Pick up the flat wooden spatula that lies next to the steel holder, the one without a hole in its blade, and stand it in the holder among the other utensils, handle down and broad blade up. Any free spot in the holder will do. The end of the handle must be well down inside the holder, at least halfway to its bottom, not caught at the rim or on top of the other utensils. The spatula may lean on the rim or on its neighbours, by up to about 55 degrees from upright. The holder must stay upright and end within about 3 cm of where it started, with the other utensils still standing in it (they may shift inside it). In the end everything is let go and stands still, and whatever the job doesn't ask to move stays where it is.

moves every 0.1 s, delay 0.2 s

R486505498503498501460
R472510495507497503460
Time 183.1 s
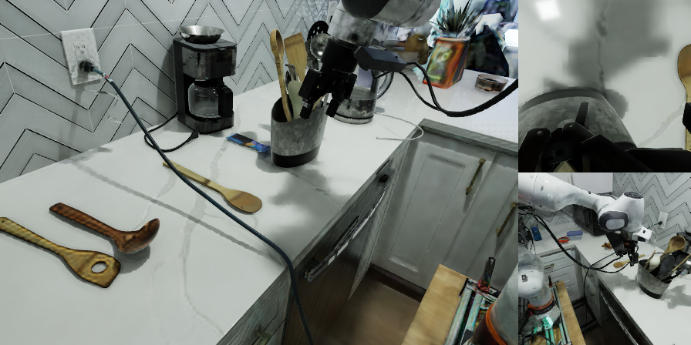C532 R536579428479598497426482435088e617493332

R473510495507497503461
R467513492507497503472
R464514492507497503482
R459515493508497504492
R456518492508497504500
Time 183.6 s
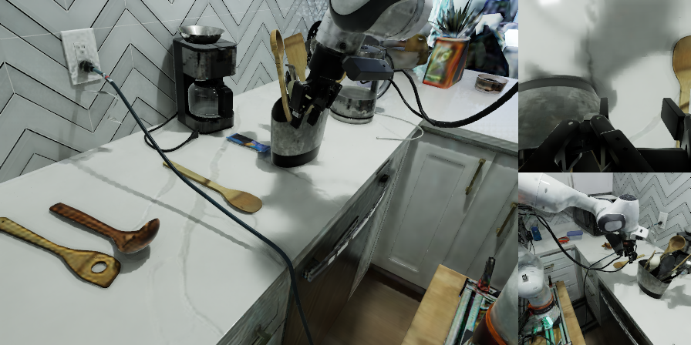C532 R528582427476597503429485431050e616493332

R454519492508497504500
R455520493507498504500
R456520493507498504500
R456521494507498503500
R457521494507497503500
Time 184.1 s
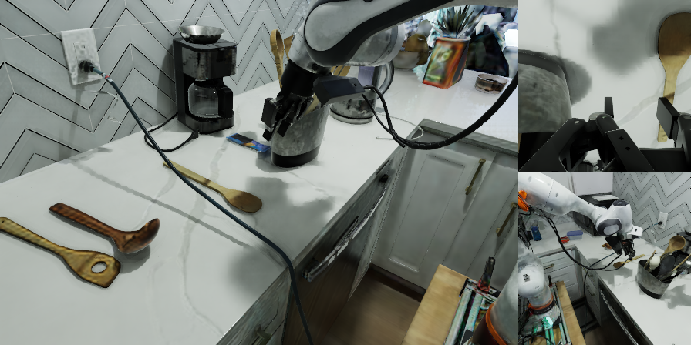C532 R512588424471595511433489426046e611493334

R457523494508497503500
R458525495509497503500
R459525495509497503500
R461528495509497503500
R464528496509497503500
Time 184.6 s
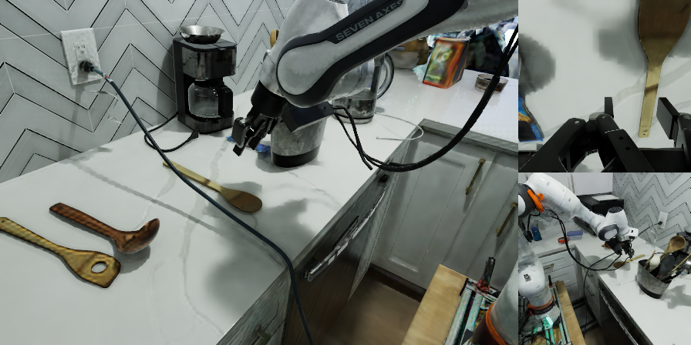C532 R496597420466592519437493423046e602494339

R469527497508497503500
R474524498507497503500
R483515499504498503500
R488512500503499502500
R491510500
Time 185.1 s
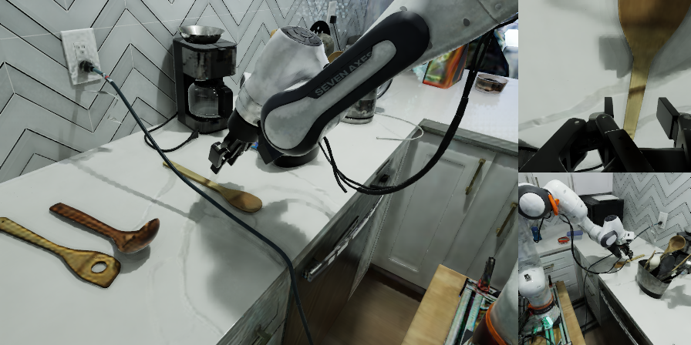C532 R484607418462589526441498420046e593496344

R492510500
R493510500502499501500
R493510500
R493509501
R494509501
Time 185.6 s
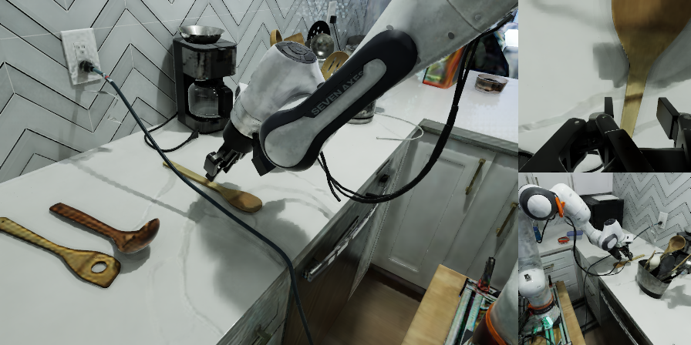C532 R482611418461588528441499419046e589497347

R494508501
R494505502502500501500
R495502502
R496500502
R497499502
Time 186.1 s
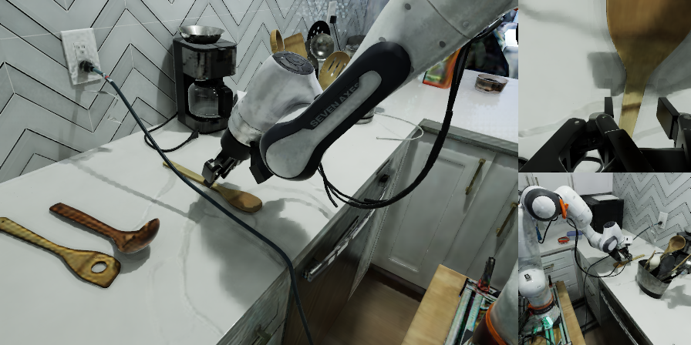C532 R481615417460587528442500419046e587499349

R497498502
R497498502
R497498502
R498499502
R498499502
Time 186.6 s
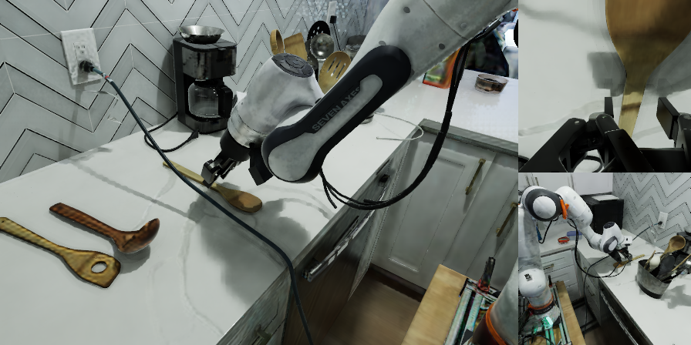C532 R480615418460587529442500419046e587499349

R498499502
R498500501
hold
hold
hold
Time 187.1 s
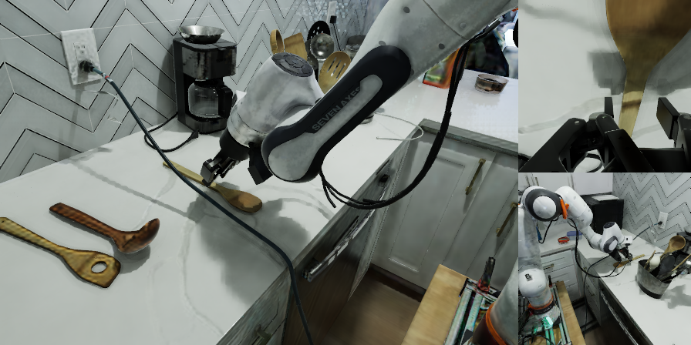C532 R480614418460587529442500419046e587499349

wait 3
R502502499
R502506499
R503510499
R502511499
R501513499
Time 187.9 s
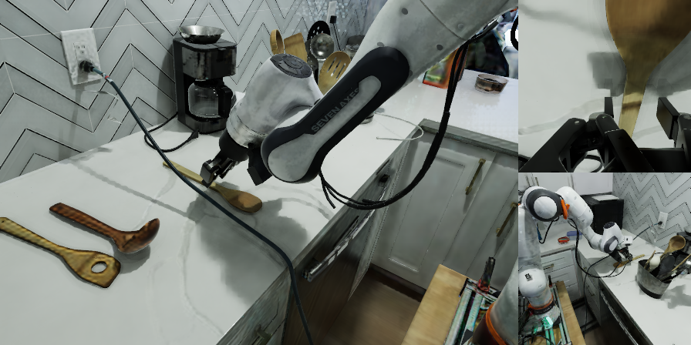C532 R480615418460587529442500419046e586499349

R500513499
R499511499
R499509500
R499507500499499500460
R499508500499499500460
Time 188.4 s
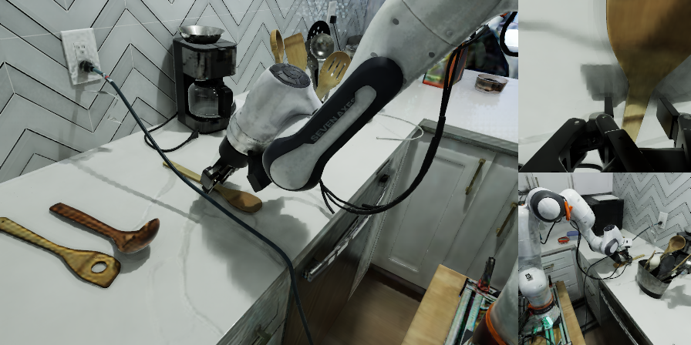C532 R480619418460587529442500419046e584500351

R500508500499500500460
R502509501499500499467
R503510501499500499477
R504510501499500499480
R500500500500500500480
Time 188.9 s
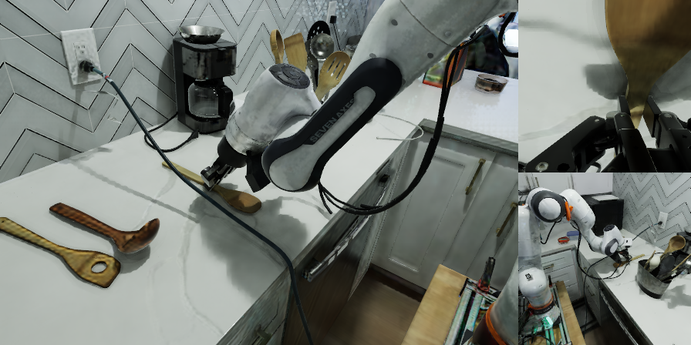C532 R478619418459586529442500418020e584500351

R500500500500500500480
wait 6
R501487500500498498490
R502474500500495496490
R504458500501489491490
R508444500501485486490
R514436499501481484490
R518434497501480483490
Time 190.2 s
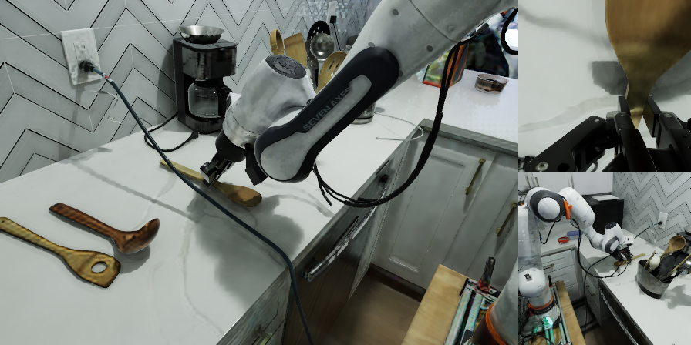C532 R478615419461588528447503415020e585500350

R521438497501479483490
R523442497501479482490
R525446498500479482490
R526448499500479482490
R528450500500479482490
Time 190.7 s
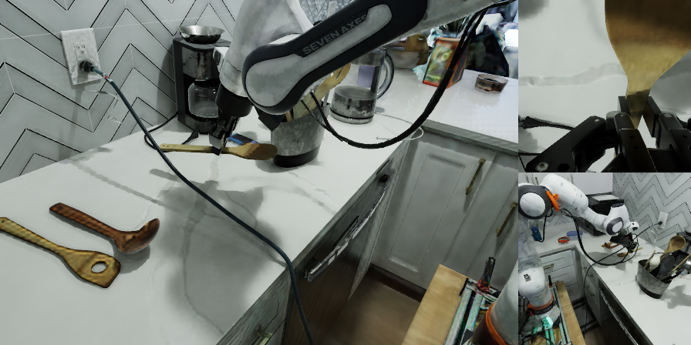C532 R483594420475594522470515406020e593496344

R530451502500478482490
R532452503501478482490
R534453506502478482490
R536455507502479481490
R538457507502479481490
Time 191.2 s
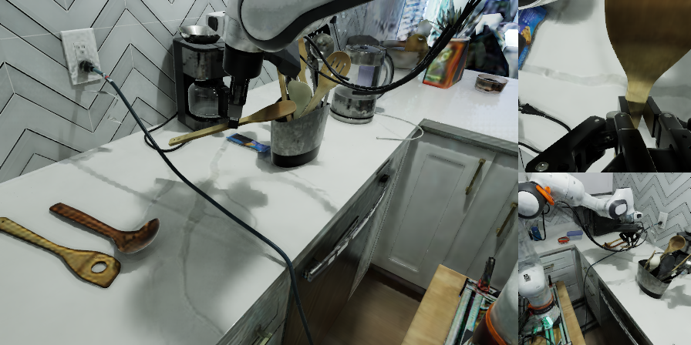C532 R492578421491598518499518402020e597495342

R538459507502479481490
R539461507502479481490
R539463507502479482490
R540464506502479482490
R540467506501479482490
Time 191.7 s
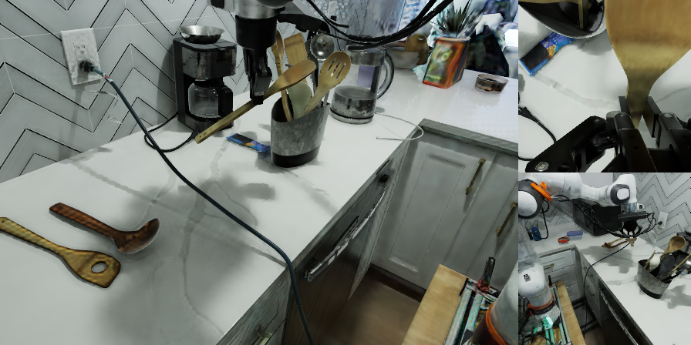C532 R504566424508598520529517406020e597495341

R539470505501480482490
R530476503501485486490
R527479503501487488490
R525482502501488489490
R524483501501488489490
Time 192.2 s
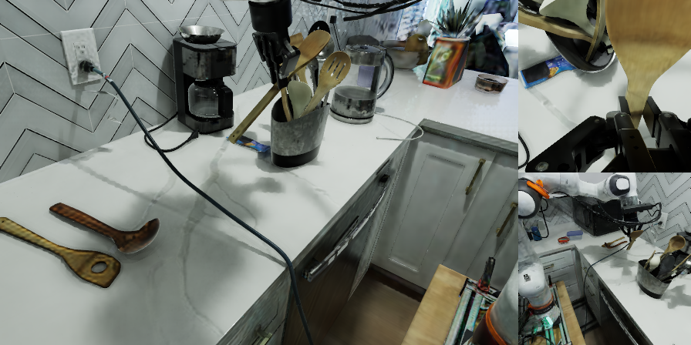C532 R515558427522594525552510415020e598494341

R522483500501490491490
R520485499501491492490
R519486498501492493490
R519487497501492493490
R519488497501492493490
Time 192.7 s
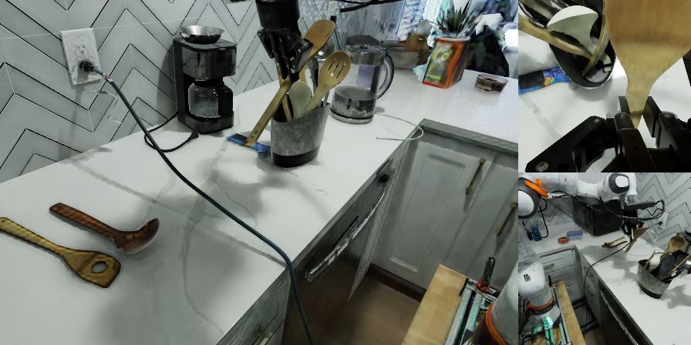C532 R520555429529591529563505423020e599494340

R519488496501492493490
R517490495501494494490
R515492493501496496490
R513493493501497497490
R511493492501498497490
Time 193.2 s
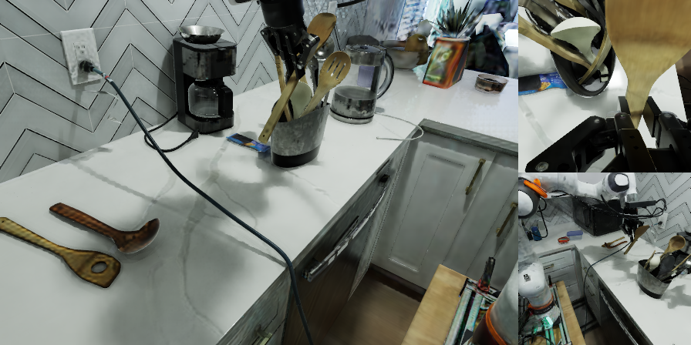C532 R523554431532589531569501428020e600494340

R511493492501498498490
R511493492
R509494493
R507495495
R504498497
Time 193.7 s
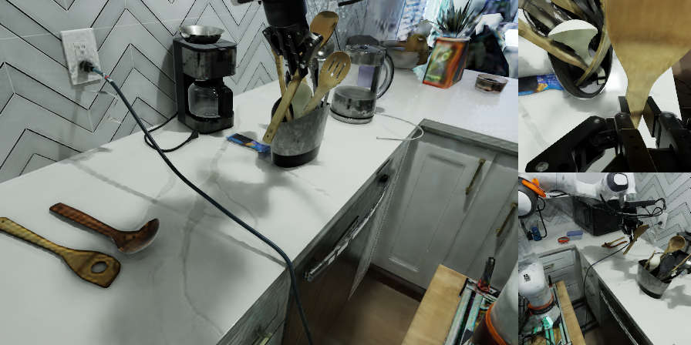C532 R525553430533589532570500429020e601494339

hold
R500502502
R499502503
R498501504
R497500503
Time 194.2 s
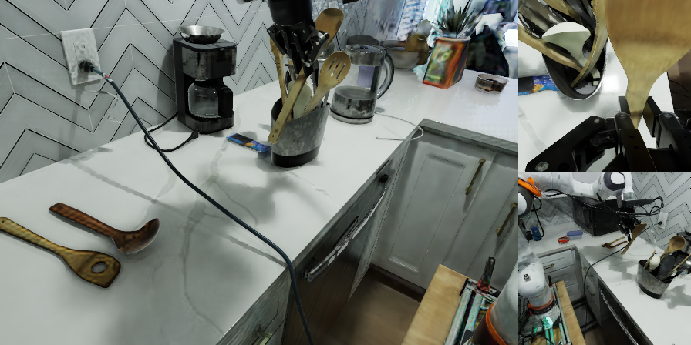C532 R526552428533588533571500429020e603493337

R497500503
R496500502
R496500502
R496500502
R497500502
R497499503
R497499502
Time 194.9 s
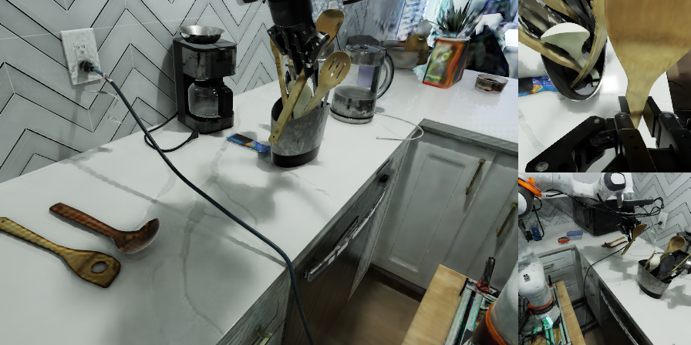C532 R527552428533588533571500429020e603493337

R497499502
R498499501
hold
hold
hold
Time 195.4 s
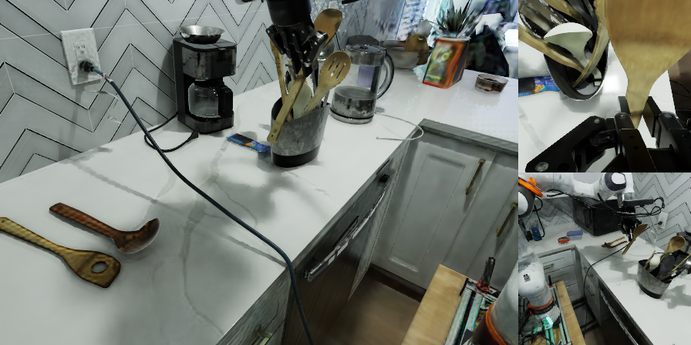C532 R526552429533588533571500429020e602493337

hold
R495491513504497498490
R490481525507493496490
R486470539511488493490
R483465546514485491490
R486466543516483490490
R490469538516482490490
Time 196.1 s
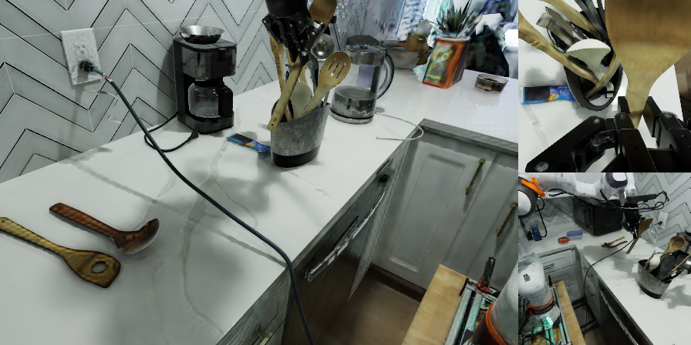C532 R524546436533584543576503435020e600494339

R499473532516482490490
R507475528516482490490
R512485520516482490490
R517494511515482490490
R520509503510487493490
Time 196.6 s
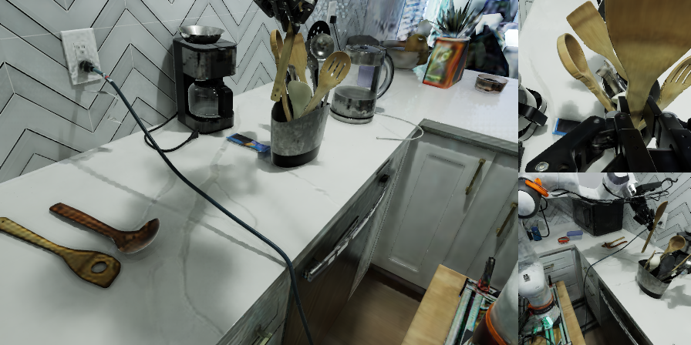C532 R520534452531568567589505454020e599494340

R521520498506492496490
R518530493502496499490
R513535491
R508540488
R505542486
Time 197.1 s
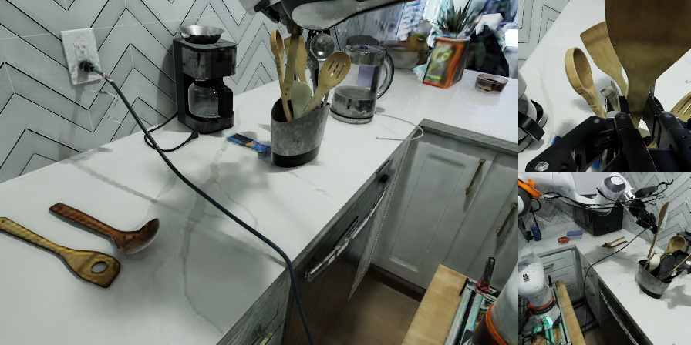C532 R523537456526558577594502466020e604493336

R504544484
R502545483
R502547485
R502547488
R502536492
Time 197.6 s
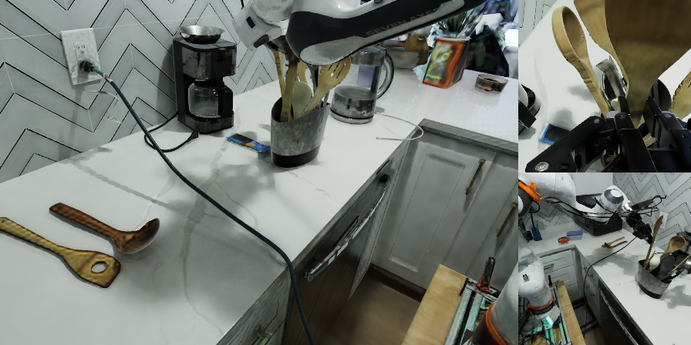C532 R523552453526559577594502467020e604493336

R503533494
R504529496
R505528496
R505523497
R505520497
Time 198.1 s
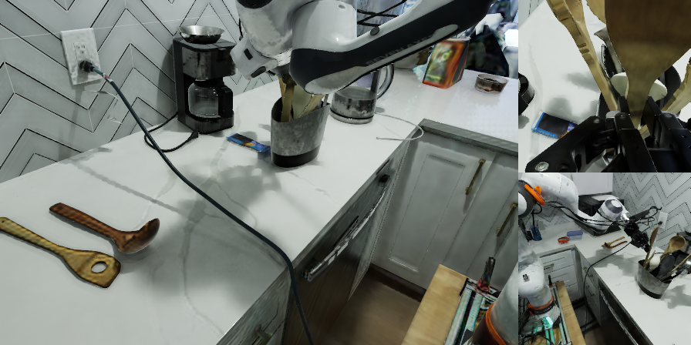C532 R522564452526558577594502467020e602493338

R505517497
R505516497
R506516497
R506515497
R505515497
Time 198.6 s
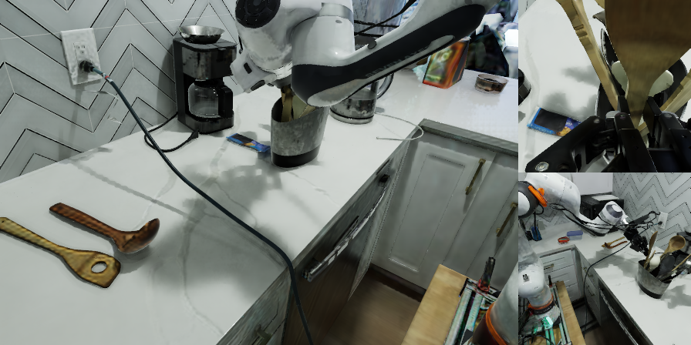C532 R523570452526558577594502467020e601494339

R505515497
R505513497
R505510497
R505507497
R505505497
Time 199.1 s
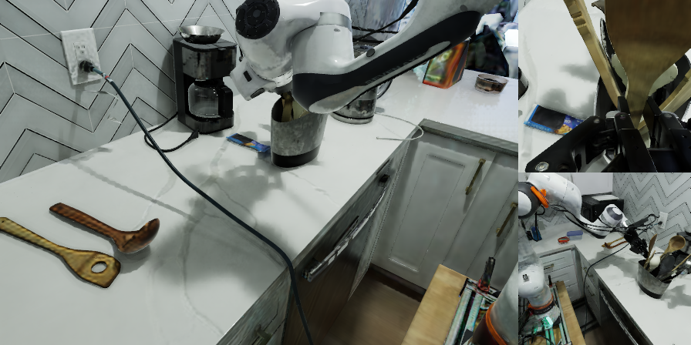C532 R523573452526558577594502467020e600494340

R505505497
R505504497
R504502496
R503500496
R502497497
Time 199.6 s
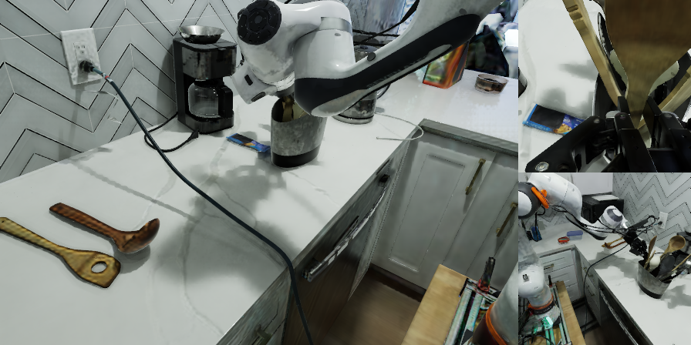C532 R523575452526558577594503467020e600494340

R501497497
R501497498
hold
hold
hold
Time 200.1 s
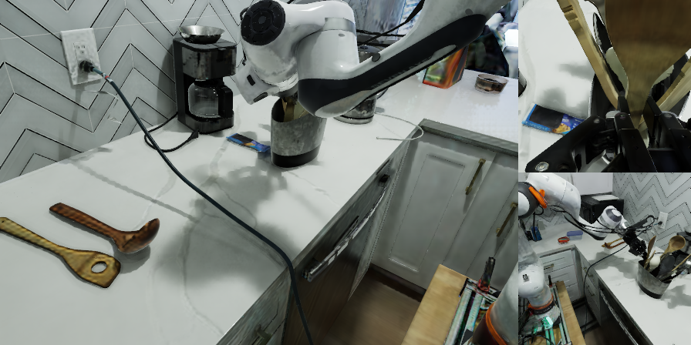C532 R524575451525558577594504467020e601494339

hold
hold
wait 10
R499501501500500499526
R499500500500500499526
R498499498500500499526
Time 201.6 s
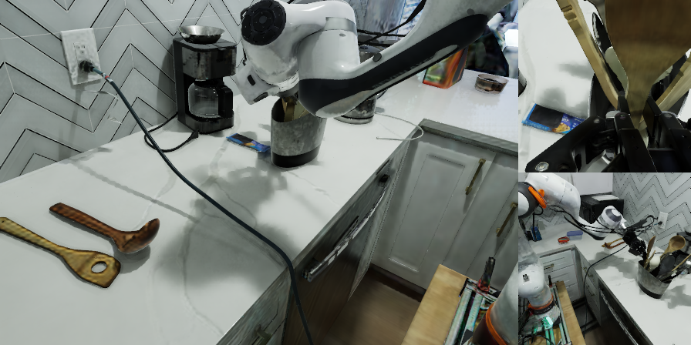C532 R524575451525558577594504467020e601494339

R498497496500500499517
R495490487500500499508
R493484478
R491478469
R491474463
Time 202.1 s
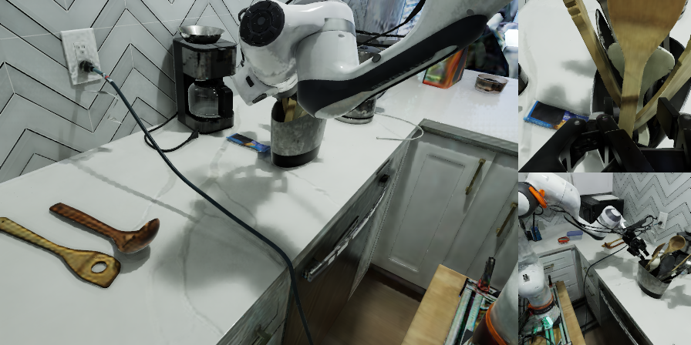C532 R523575450525558578595503468046e601494338

R495479470
R500486480
R504492490
R506497494498502500500
R506499495498502500500
